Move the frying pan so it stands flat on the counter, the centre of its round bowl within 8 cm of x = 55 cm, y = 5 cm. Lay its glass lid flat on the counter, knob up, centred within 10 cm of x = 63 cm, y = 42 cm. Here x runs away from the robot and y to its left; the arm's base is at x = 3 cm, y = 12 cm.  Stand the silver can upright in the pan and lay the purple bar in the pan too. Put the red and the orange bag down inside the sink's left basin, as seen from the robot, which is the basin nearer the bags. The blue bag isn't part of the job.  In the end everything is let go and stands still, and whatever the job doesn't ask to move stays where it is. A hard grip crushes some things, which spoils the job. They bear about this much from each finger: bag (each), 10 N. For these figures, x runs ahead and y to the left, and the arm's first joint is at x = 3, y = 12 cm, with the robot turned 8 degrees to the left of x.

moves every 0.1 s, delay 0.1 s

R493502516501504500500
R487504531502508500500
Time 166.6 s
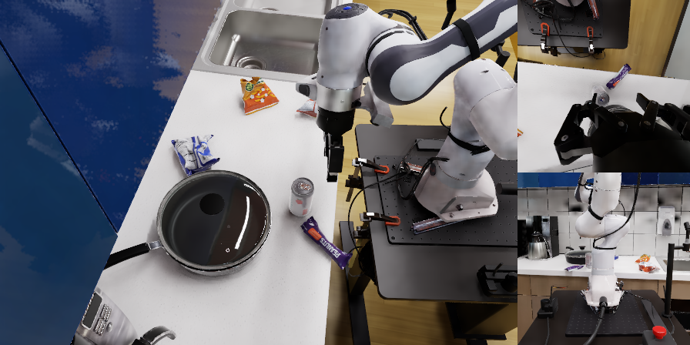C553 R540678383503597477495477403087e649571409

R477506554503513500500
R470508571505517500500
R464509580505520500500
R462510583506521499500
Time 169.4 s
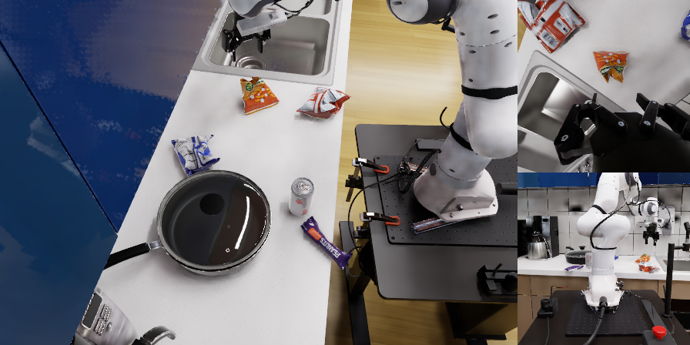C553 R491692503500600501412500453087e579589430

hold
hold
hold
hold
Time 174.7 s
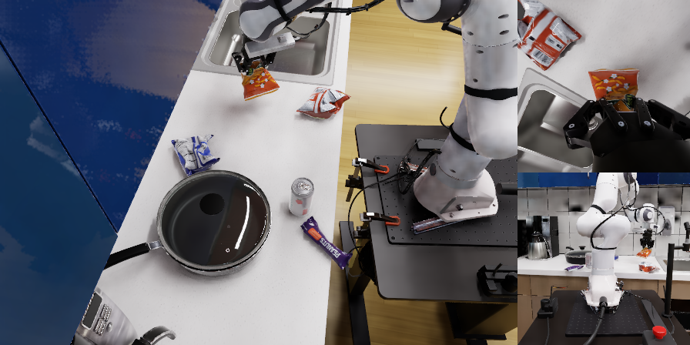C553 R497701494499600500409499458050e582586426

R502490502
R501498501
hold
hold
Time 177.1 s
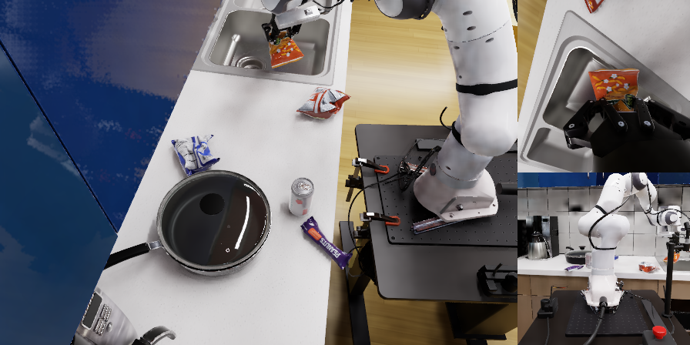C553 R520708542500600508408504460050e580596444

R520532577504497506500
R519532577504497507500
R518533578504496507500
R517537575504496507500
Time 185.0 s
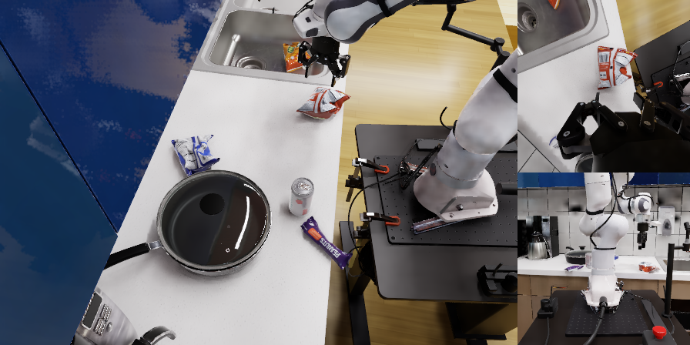C553 R544691474499600500587501451077e626568409

R500503500
R500502500
hold
hold
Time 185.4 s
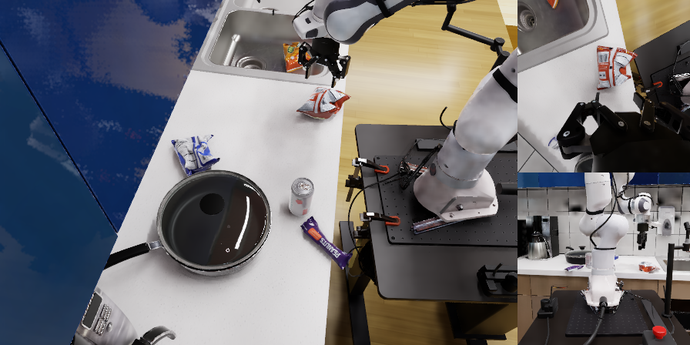C553 R544691474500600500587500451077e625568409

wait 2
R505512509
R512525518500501500500
R517537525500502501500
R521546528
R517549521
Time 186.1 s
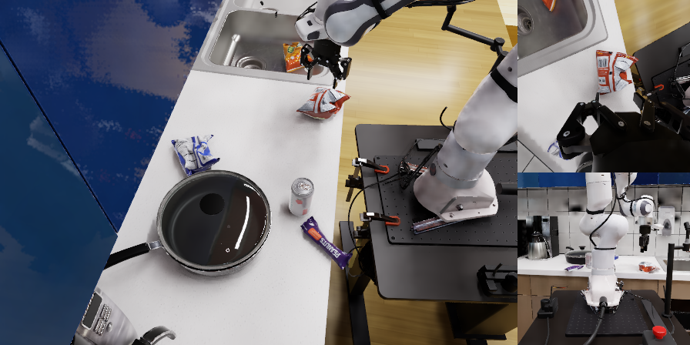C553 R547697478500600499586500450077e622568412

R511547513
R504540505
R501534501
R500527500
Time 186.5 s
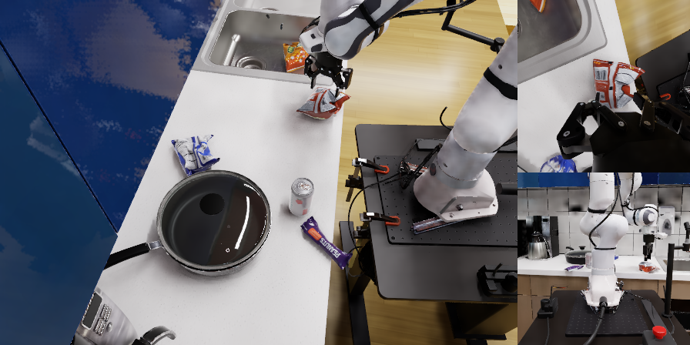C553 R551710482501600499586499449077e615570419

R500523499
R500515499
R500509498
R500504498
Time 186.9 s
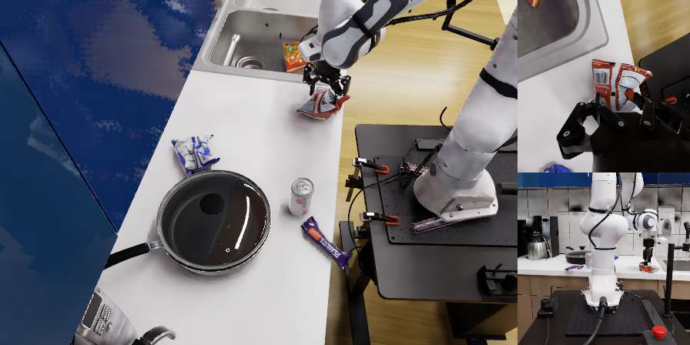C553 R551716483501600499586498450077e611572423

R499501498
R500500498
R501500498
R501499498
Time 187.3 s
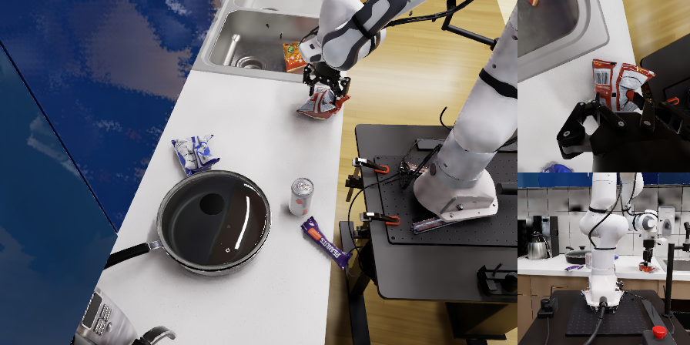C553 R550717483500600499586500450077e610572423

R501499498
R500498499
R500498499
R500498499
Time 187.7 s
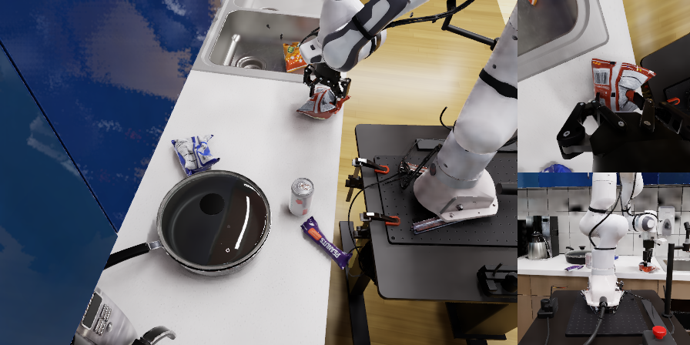C553 R551717482499600500586500450077e610572423

R500498500
R501498500
hold
hold
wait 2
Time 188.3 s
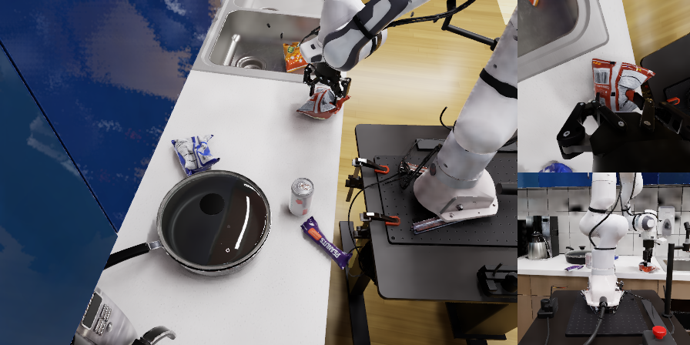C553 R551717482499600500586501450077e611571423

R500500500500501499460
R500500500500501499460
R500500500500501499463
R500500500500501499473
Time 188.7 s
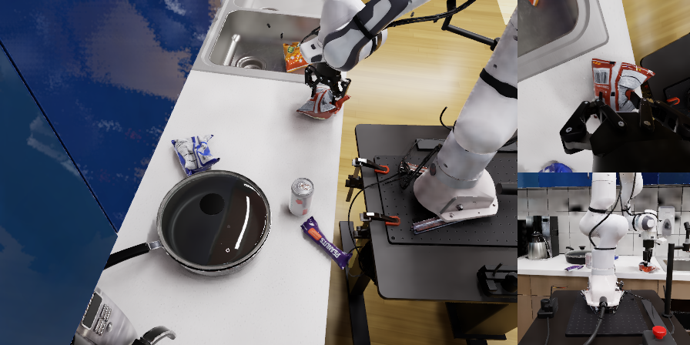C553 R551717482499600500586501450060e611571423

R500500500500501499482
R500500500500501499491
hold
hold
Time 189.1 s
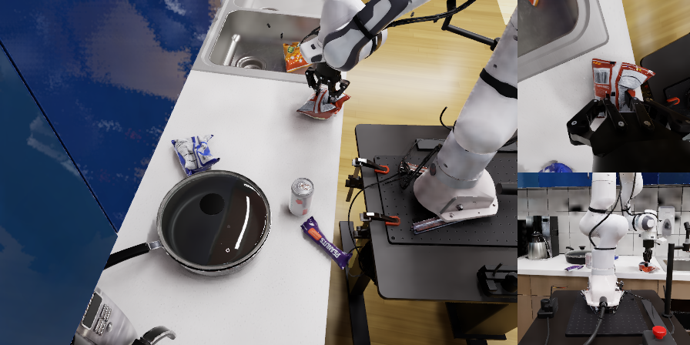C553 R551717482499600500586501449037e611571423

hold
hold
hold
hold
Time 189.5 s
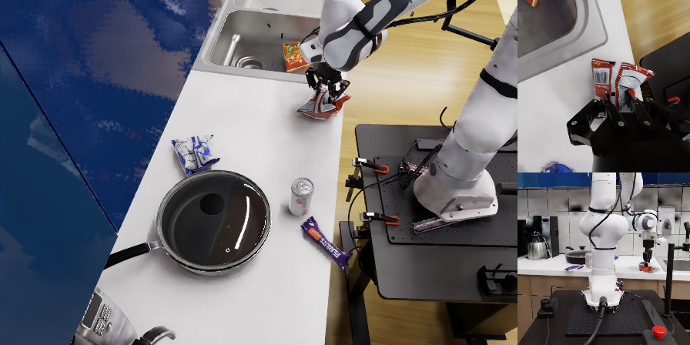C553 R551717482499600500586500449037e611571423

hold
R499490501
R499479501
R498465503
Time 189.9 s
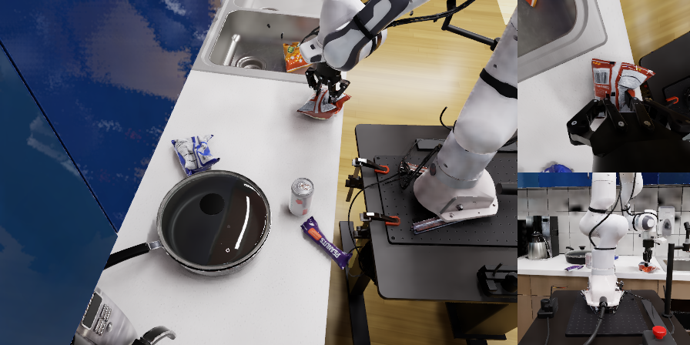C553 R551716482500600499586499449037e612571422

R498454504
R497448507
R497448509
R499463508
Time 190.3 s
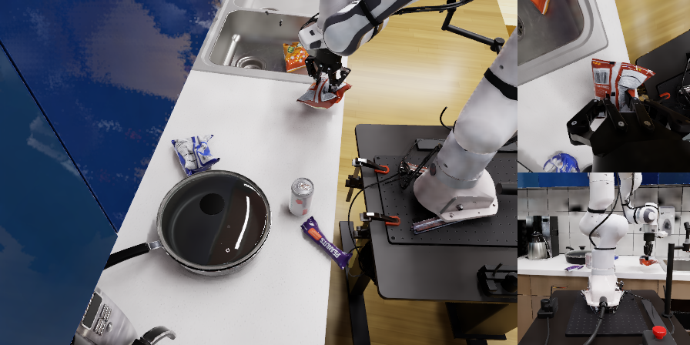C553 R550704484501600499586499449037e617570418

R500479505
R501493502
hold
R500503501
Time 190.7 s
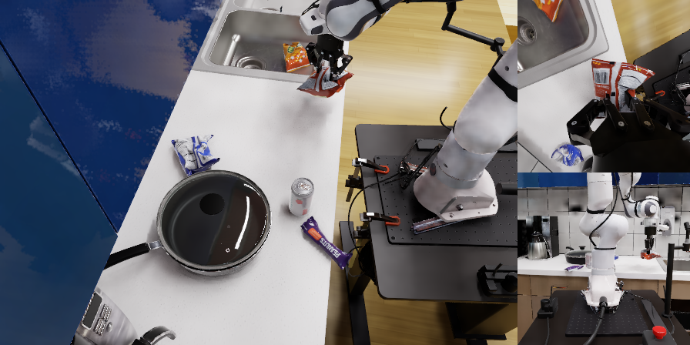C553 R549697485500600500586500449037e621569414

R500503501
R500502501
R500502501
R499502501
R499502501
R499502501
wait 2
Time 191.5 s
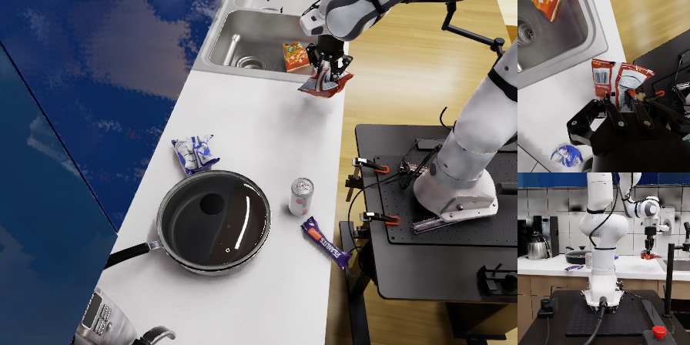C553 R550697485500600499586499448037e621569415

R498500501
R498499501
R498499501
hold
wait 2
